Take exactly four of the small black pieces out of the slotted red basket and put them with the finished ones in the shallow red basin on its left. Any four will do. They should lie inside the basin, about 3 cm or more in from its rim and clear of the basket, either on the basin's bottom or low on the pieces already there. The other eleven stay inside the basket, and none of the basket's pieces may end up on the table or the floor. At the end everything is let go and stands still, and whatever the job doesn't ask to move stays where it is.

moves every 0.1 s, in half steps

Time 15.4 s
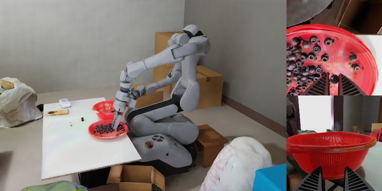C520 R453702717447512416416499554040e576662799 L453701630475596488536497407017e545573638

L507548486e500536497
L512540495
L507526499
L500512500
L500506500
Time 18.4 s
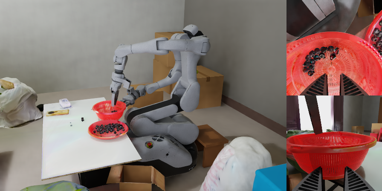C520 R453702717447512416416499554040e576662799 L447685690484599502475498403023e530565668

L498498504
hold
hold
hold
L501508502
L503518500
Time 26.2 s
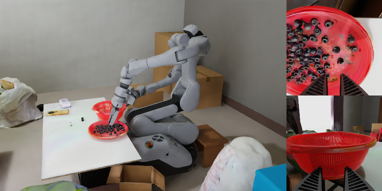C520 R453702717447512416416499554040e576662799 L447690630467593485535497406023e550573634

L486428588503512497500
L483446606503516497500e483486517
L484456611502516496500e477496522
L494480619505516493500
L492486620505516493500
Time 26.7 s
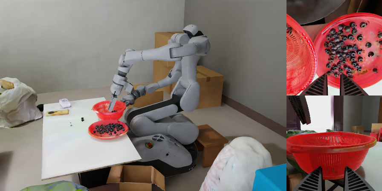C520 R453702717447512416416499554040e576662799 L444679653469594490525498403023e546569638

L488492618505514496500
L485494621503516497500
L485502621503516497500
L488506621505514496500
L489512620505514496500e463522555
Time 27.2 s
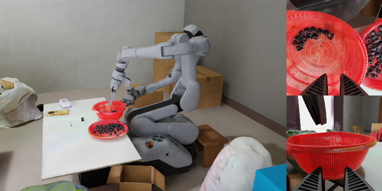C520 R453702717447512416416499554040e576662799 L440679685471596498512501401023e536570652

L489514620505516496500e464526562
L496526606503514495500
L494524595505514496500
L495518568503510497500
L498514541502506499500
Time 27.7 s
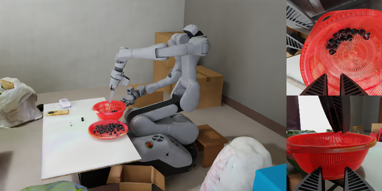C520 R453702717447512416416499554040e576662799 L438684707473596503502504400023e529574665

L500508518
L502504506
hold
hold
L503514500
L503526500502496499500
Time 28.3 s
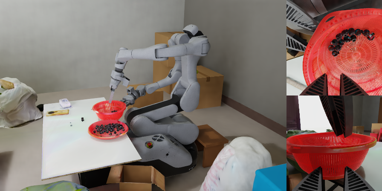C520 R453702717447512416416499554040e576662799 L438686708474596504501504400023e529575667

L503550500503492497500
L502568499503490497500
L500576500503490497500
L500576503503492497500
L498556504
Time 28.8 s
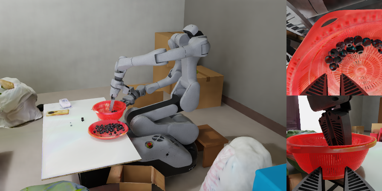C520 R453702717447512416416499554040e576662799 L438703707475597504508506401023e527583671

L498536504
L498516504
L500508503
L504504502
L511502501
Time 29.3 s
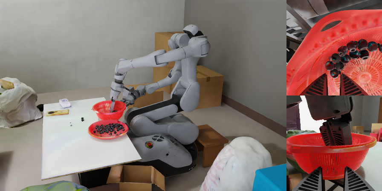C520 R453702717447512416416499554040e576662799 L439707708476597504508506400023e527586672

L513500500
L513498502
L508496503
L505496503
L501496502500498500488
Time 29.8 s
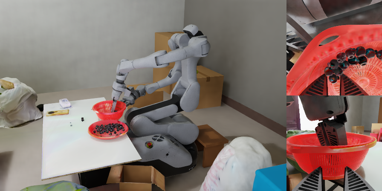C520 R453702717447512416416499554040e576662799 L441707708476597503508505400023e528586669

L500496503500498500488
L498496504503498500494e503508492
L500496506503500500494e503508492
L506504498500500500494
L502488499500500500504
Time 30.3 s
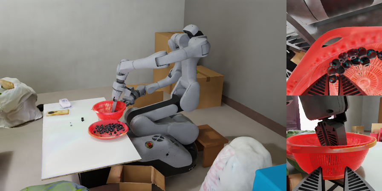C520 R453702717447512416416499554040e576662799 L441706708476597504508506401018e529586667

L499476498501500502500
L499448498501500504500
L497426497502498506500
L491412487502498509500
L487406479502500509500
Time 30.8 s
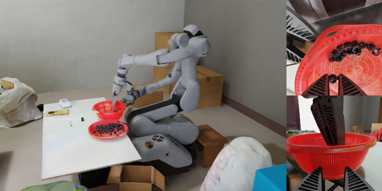C520 R453702717447512416416499554040e576662799 L442692707473596504508507401018e531581659

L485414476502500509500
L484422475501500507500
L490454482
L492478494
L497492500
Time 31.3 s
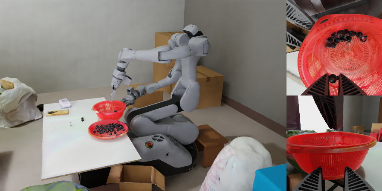C520 R453702717447512416416499554040e576662799 L440681703469595504508507401018e534576654

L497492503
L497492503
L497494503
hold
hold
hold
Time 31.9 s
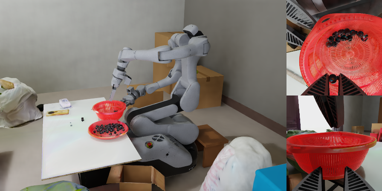C520 R453702717447512416416499554040e576662799 L440680703469595505508508401018e534576654

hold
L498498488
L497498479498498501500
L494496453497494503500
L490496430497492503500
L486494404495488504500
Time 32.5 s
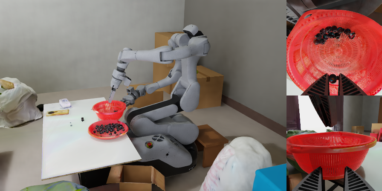C520 R453702717447512416416499554040e576662799 L439680692468595502512506401018e536575650

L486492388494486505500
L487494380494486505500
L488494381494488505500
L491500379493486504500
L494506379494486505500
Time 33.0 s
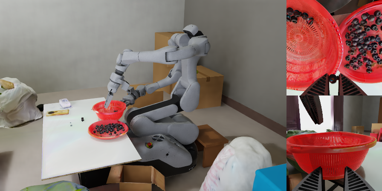C520 R453702717447512416416499554040e576662799 L435679663464593493523501403018e542575642

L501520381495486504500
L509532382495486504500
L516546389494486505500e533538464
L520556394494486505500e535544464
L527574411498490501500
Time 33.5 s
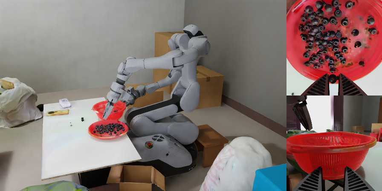C520 R453702717447512416416499554040e576662799 L438688635460590484533497406018e549581634

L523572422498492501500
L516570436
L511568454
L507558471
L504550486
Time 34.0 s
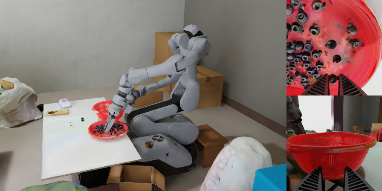C520 R453702717447512416416499554040e576662799 L441703622461590482536497407018e550587634

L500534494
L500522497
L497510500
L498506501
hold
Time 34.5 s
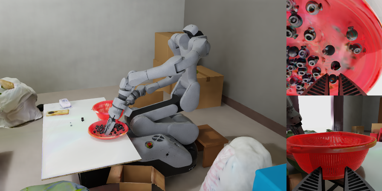C520 R453702717447512416416499554040e576662799 L441707622461590482536497407018e549589635

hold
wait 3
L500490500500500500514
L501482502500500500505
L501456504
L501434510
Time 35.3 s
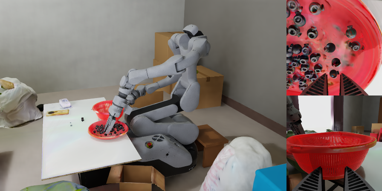C520 R453702717447512416416499554040e576662799 L441702623461590481536496407022e550586634

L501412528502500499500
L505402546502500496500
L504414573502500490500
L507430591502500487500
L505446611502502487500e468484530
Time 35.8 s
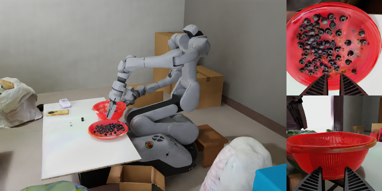C520 R453702717447512416416499554040e576662799 L444684638469593482537495407022e548578635

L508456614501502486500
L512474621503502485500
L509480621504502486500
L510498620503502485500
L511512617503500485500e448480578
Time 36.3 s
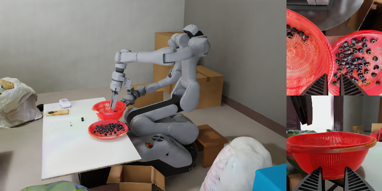C520 R453702717447512416416499554040e576662799 L448681667483597485536492407022e538577648

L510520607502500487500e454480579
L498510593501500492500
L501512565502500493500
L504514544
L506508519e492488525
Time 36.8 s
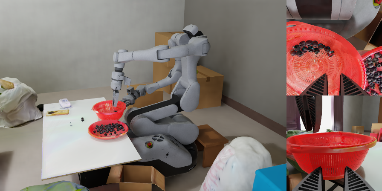C520 R453702717447512416416499554040e576662799 L449686684490598486536490407022e530575661

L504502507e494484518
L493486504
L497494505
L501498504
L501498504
